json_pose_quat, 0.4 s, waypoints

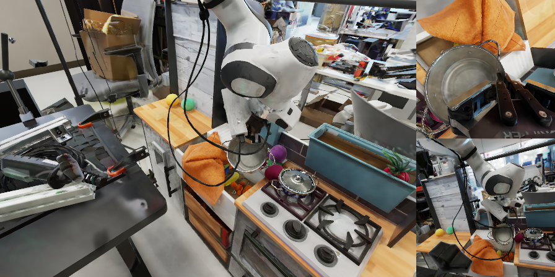R 665 -183 234, 13 46 -88, 39 79 47, 8. Camera 238 -545 633, 50 63 -60, 79 -62 1
{"arm": {"position": [0.665, -0.183, 0.234], "rotation": [0.014, 0.211, 0.946, 0.246], "gripper": 0.008}}

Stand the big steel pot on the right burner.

{"arm": {"position": [0.619, -0.194, 0.264], "rotation": [-0.046, 0.033, 0.984, 0.170], "gripper": 0.000}}
